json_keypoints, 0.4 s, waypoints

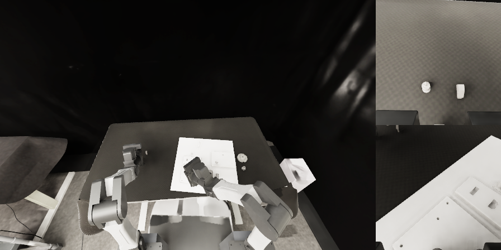R 328 12 28, 63 50 -59, 62 -78 0, 32. L 446 329 34, 81 11 -57, 13 -99 0, 10. Camera -58 20 865, 70 0 -72, -2 -100 -2
{"right": {"points": [252.6, -48.8, 98.7, 311.8, 32.0, 27.7, 344.3, -8.7, 27.6]}, "left": {"points": [348.2, 315.6, 102.2, 447.9, 314.1, 33.8, 444.0, 343.7, 33.9]}}

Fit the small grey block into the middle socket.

{"right": {"points": [256.4, -45.6, 138.1, 316.9, 35.9, 69.1, 349.1, -4.5, 68.9]}, "left": {"points": [344.0, 292.8, 158.0, 441.7, 295.3, 87.7, 439.4, 315.1, 88.0]}}
